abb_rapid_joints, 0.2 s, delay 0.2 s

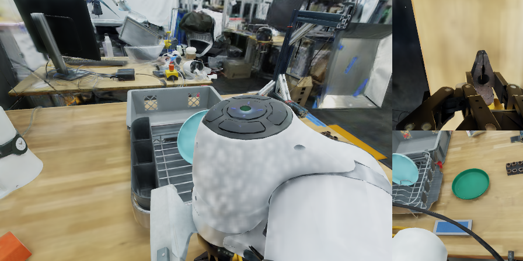R joints 79 27 -18 -131 8 156 147, 269 451 63, 6 -4 -100, 100 -4 6, 31. Camera 125 539 480, 79 -20 -58, -21 -98 5
MoveAbsJ [79.4,27.2,-17.6,-130.7,8.2,155.9,147.2], vmax, fine, tool0;
g_MoveTo 30.7;

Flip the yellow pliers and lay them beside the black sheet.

MoveAbsJ [68.3,1.9,-10.7,-152.1,26.8,162.1,109.4], vmax, fine, tool0;
g_MoveTo 0.0;
